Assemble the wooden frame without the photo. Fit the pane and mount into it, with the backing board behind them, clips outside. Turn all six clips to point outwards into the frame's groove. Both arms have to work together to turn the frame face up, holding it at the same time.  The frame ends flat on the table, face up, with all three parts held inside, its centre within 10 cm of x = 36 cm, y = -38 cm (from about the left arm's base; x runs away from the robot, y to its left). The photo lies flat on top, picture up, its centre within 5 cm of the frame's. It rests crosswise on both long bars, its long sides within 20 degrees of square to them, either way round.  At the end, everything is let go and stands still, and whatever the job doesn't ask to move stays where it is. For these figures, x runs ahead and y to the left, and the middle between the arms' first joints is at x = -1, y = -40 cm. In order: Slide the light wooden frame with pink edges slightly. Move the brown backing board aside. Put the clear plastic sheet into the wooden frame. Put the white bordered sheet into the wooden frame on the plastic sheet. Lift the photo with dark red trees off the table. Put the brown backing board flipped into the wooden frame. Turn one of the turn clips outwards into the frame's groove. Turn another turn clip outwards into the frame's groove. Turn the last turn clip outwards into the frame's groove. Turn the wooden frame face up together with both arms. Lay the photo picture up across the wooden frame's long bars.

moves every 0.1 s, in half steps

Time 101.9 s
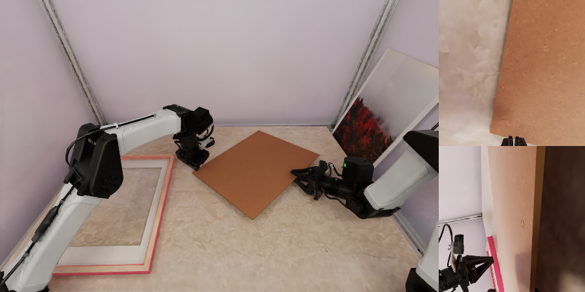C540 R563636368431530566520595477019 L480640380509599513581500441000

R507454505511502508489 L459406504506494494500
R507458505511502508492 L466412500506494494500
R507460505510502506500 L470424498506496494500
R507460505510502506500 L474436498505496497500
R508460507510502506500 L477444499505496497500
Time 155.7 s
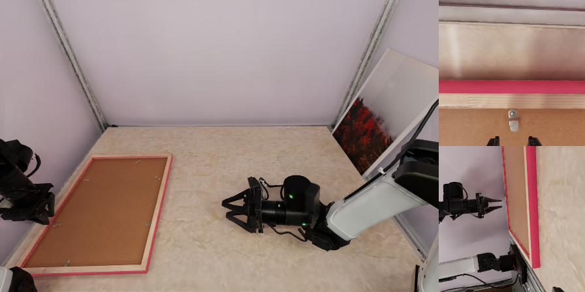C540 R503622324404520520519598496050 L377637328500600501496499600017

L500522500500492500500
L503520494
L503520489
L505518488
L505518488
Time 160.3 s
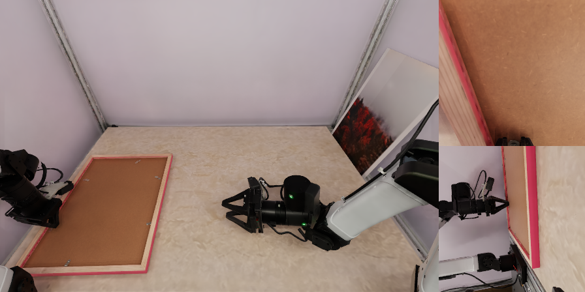C540 R503622324404520520519598496050 L378645327501600500597499474007

L504504498499682503500
L504504498499684503500
L504504498499684503500
L504504498499684503500
L504504498499640503500
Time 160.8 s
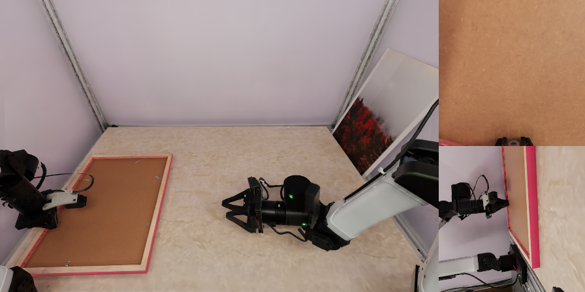C540 R503622324404520520519598496050 L378645326500600499532499405007

L502504499498594501500
L504504498500554500500
L504504498499530498500
L504504498499518498500
L504504498499512498500
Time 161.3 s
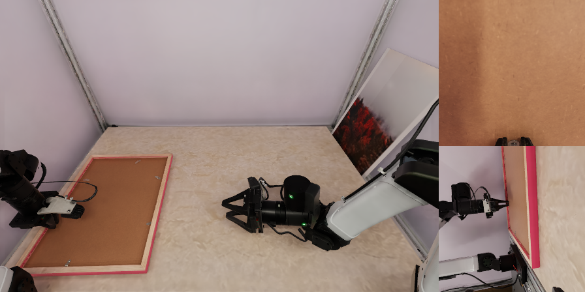C540 R503622324404520520519598496050 L378645326500600500504500400007

L502504499499508498500
L504504498499506498500
L504504498499506498500
L502504499
L504504498
L504504498
L504504498
L504504498499504498514
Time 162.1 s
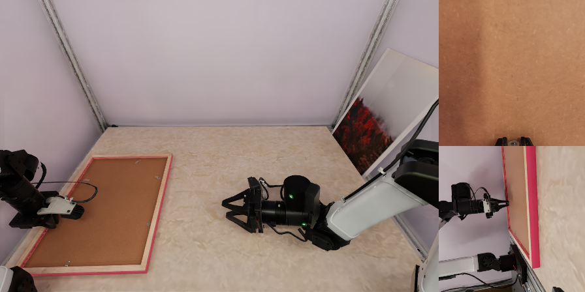C540 R503622324404520520519598496050 L378645326500600500503500400008

L504504498499504498510
L503504496499504498507
L503504489495504498500
L503504489495504498500
L503504489495504498500
L503504489495504498500
L503488489495504498500
L503474489495504498500
L503458489495504498500
L503444492
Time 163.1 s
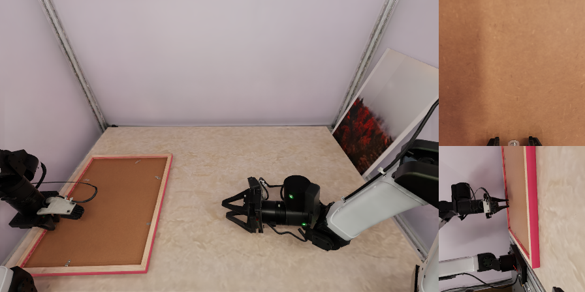C540 R503622324404520520519598496050 L378644326500600499502499400017

L501434511
L500430530504506500500
L501444558504510500500
L504460577502512499500
L507474591499514498500
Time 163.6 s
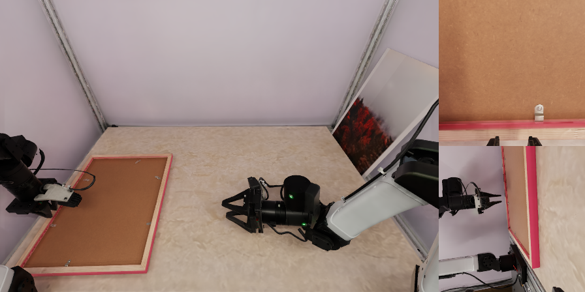C540 R503622324404520520519598496050 L377637334499600500499500400017

L509482572498512496500
L506478571501510497500
L506474576501510497500
L506474592501512497500
L507478578501512497500
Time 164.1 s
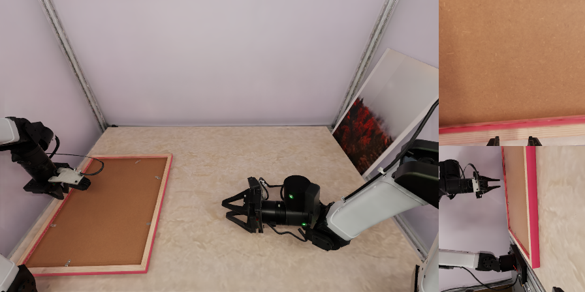C540 R503622324404520521519598496050 L376637350499600500492500400017

L509478572501512497500
L510476570499512498500
L510474579501514497500
L511478571501514497500
L512482553498512496500
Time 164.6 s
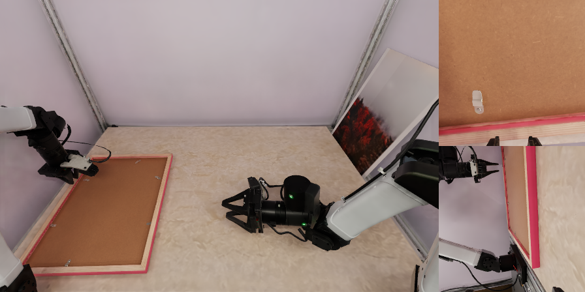C540 R503622324404520521519598496050 L375637364498600501487501401017

L512482539498510496500
L512482536498510496500
L512482532498510496500
L512482523498508496500
L512486514501506497500
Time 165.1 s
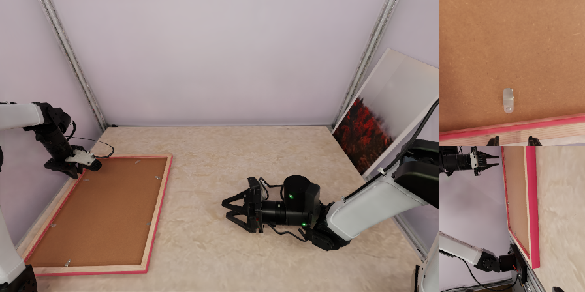C540 R503622324404520521519598496050 L375638370499600500485500401017

L513490507501506497500
L514492504501506497500
L513498502499506498500
L513504502499506498500
L513506502498506496500
L514504501498504496500
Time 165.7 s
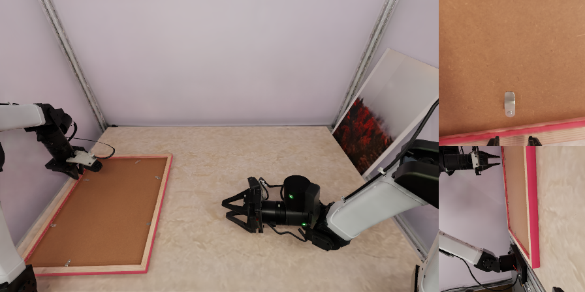C540 R503622324404520521519598496050 L375640370499600499484499401017

L513500502
L513494502
L513492502
L514492501
L513492500
L512492501
L509492500
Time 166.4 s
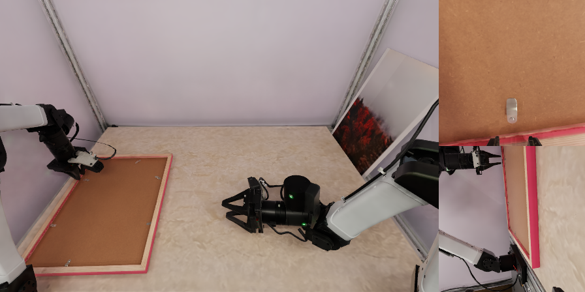C540 R503622324404520521519598496050 L376640370499600499483499401017

L504492500
L503492501
L501492502
L500492504
L500492504
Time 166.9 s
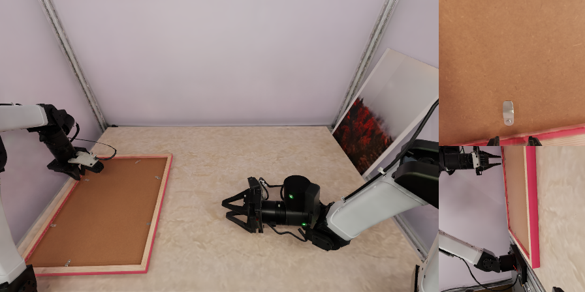C540 R503622324404520521519598496050 L377640370499600498483498402017

L499494507
L500496504
L499496503
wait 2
L501500502
L503504501
L504506500
L506510499500502500500
L506514499
L504520498
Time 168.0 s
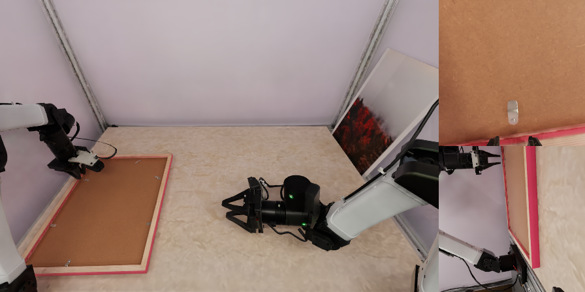C540 R503622324404520521519598496050 L377640370499600499482499402017

L504528498
L502536495
L501542493
L500546491
L501540493
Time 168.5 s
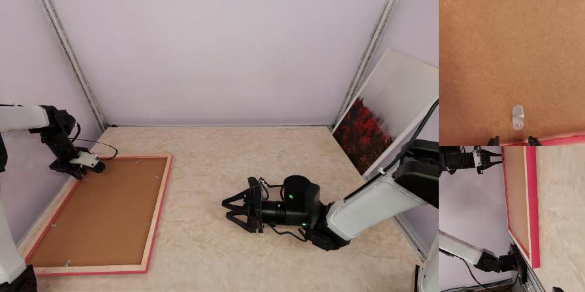C540 R503622324404520521519598496050 L377642371499600501482501402017

L503538492
L503534489
L503530489
L502530487495500498500
L503528485495500498500
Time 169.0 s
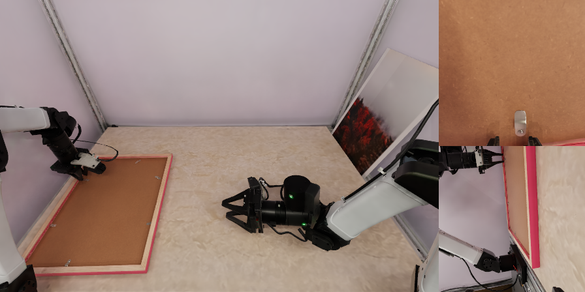C540 R503622324404520521519598496050 L377643371499600501482501402017

L501526486495500498495
L502516490497500499495
L501510497499500498494
L502510499499500498495
L502510499499500498495
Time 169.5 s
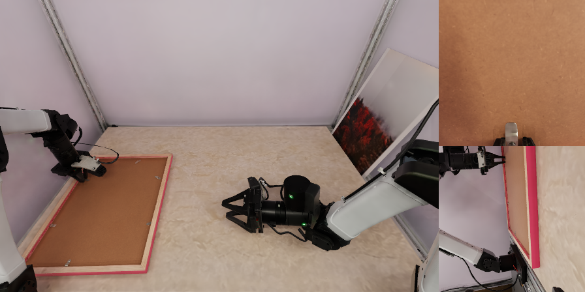C540 R503622324404520521519598496050 L377645370500600500481500402009

L504510498499500498495
L503510496497500499495
L503510496497500499495
L501510497497500499495
L500510496499458498507
L500510496498414496500
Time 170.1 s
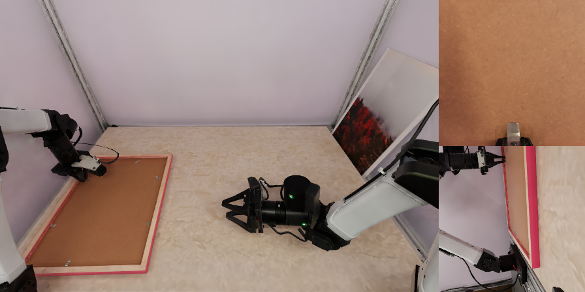C540 R503622324404520521519598496050 L377645370500600500487500401007

L501510497498376496500
L503510496498354496500
L503510496498344496500
L501510497498338496500
L498508496498334496500
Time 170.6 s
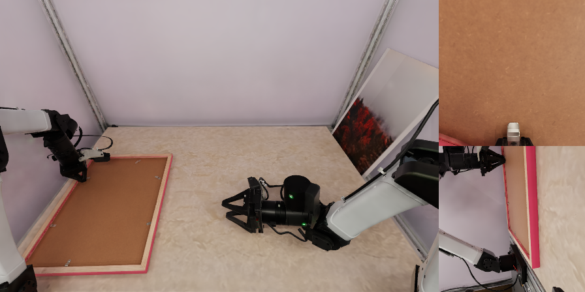C540 R503622324404520521519598496050 L378645370500600500561500421007

L498508496498334496500
L498508496498332496500
L499508498498332496500
L498508496498332496500
L498508496498332496500
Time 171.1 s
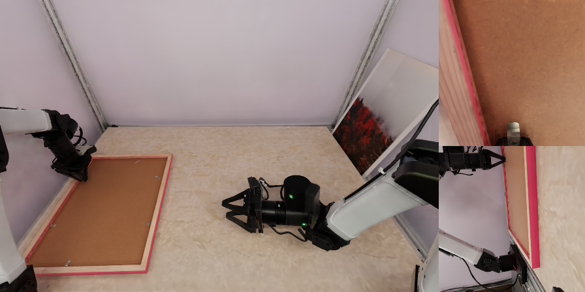C540 R503622324404520521519598496050 L378645371501600500600499501007

L496508497498332496500
L496510497498332496500
L499510498498334496500
L499510498498334496500
L498510496498332496500
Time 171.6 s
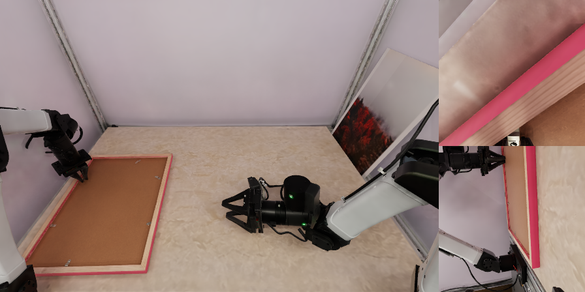C540 R503622324404520521519598496050 L378645371501600502560498580007

L498510496496332497500
L498510496496374497500
L498510496497418499500
L498510496496454500500
L498510496496474500500
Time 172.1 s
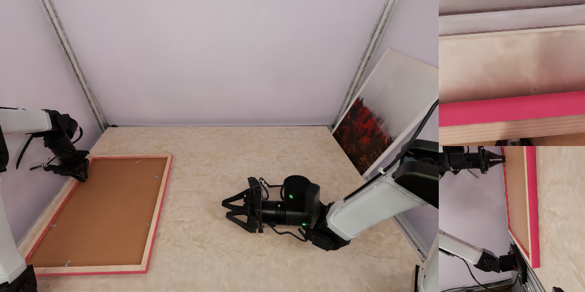C540 R503622324404520521519598496050 L377645371500600502506498600007

L498510496496484502500
L498510496496488502500
L498510496496490502500
L495510496496492502500
L495510496496492502500
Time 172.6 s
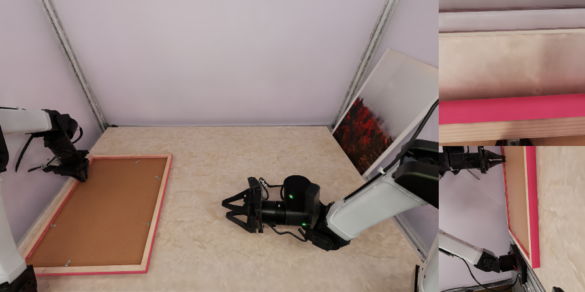C540 R503622324404520521519598496050 L377645371500600502503498600007

L495510496496494502500
L498510496496494502500
L498510496496494502500
L498510496496494502500
L495510496496494502514
L495510496496494502510
L497510495496494500507
L498510488491494500500
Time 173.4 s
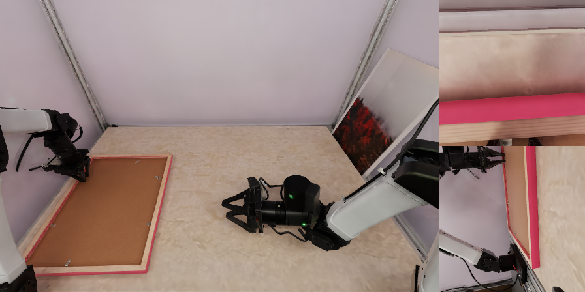C540 R503622324404520521519598496050 L377645372501600504503496600018

L500510487491494500500
L498510488492494502500
L498510488492494502500
L498492488492494502500
L500474487491494500500
L499458485491494500500
L496440488494494501500
L497422486497494504500
L499408485503494505500
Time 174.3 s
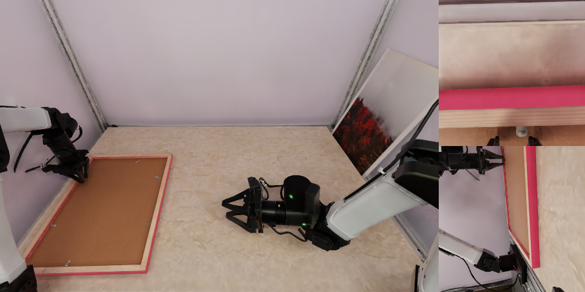C540 R503622324404520521519598496050 L378643369503600498502502600017

L514408493506516506500
L528404506508540507500
L552416534512584505500
L576432557513620507500
L587446571512646505500
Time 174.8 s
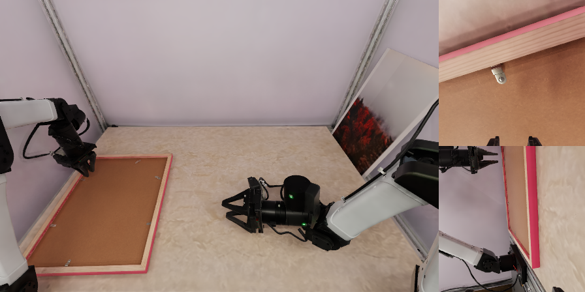C540 R503622324404520521519598496050 L388635373503600499538500592017

L590466572508656507500
L587480567504662507500
L583482563504664507500
L584474564506666508500
L587468567508666507500
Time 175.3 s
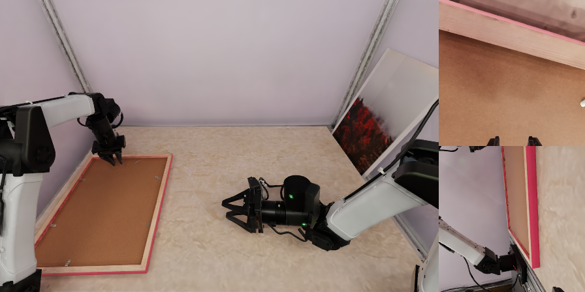C540 R503622324404520521519598496050 L408638386503600499598498521017

L582470561511658508500
L576472555511650508500
L549480533506614508500
L528482524506582506500
L507488510505548504500
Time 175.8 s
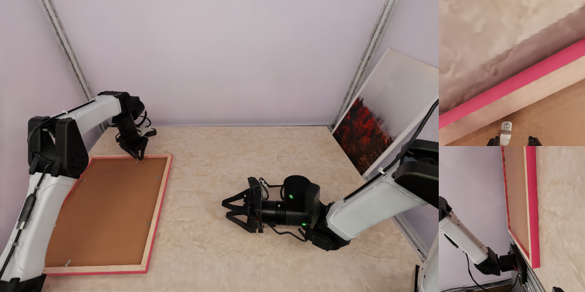C540 R503622324404520521519598496050 L422641394503600500586498449017

L494488506505526504500
L492480506506512503500
L491476509508506503500
L492472511509502504500
L490468512511502503500
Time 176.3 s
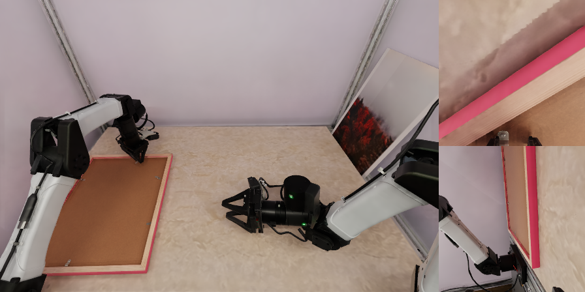C540 R503622324404520521519598496050 L422643394502600498581497442017

L492466511511500503500
L492466511508500503500
L492464511508500503500
L495464512510500502500
L494466510508500503500
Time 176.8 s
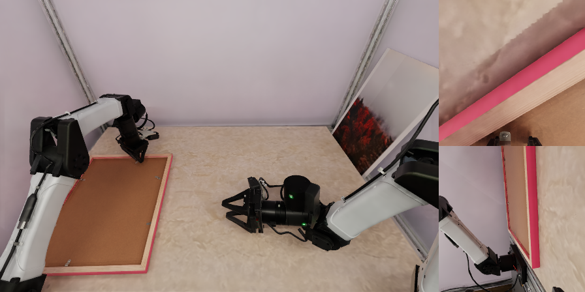C540 R503623324404520521519598496050 L422643394502600499581498441017

L495468507507500501500
L497472506507500501500
L498478505
L497488504
L498502501
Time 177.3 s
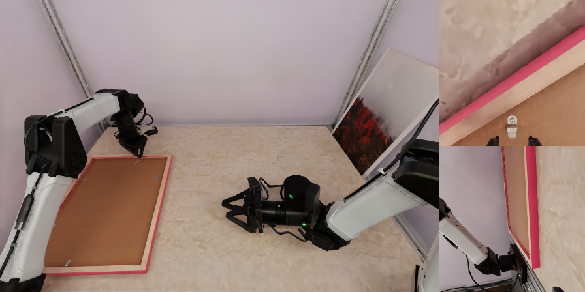C540 R503623324404520521519598496050 L422638396501600504581501441017

L498508496
L498512496
L498512496
L500512496
L500512496
L500512496
L500512496
L500512496
L500514496494504501500
L501514497491508500500
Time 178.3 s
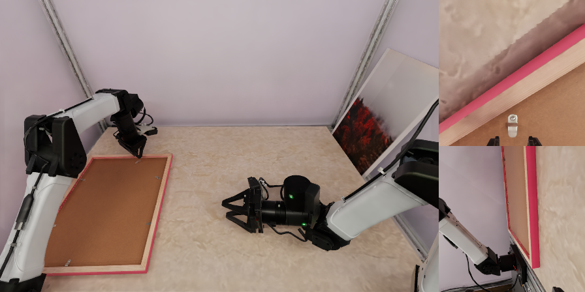C540 R503623324404520521519598496050 L421638395501600503581501441017

L502520499491506500500
L502526499494504501500
L502534495494502501500
L500536496
L501536502
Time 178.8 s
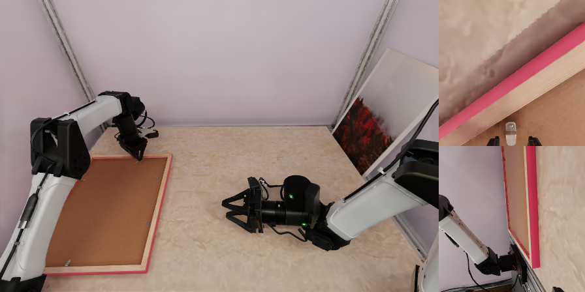C540 R503623324404520521519598496050 L421642394501600499579499439017

L502536508
L503526510
L503520510
L503518505
L502516504
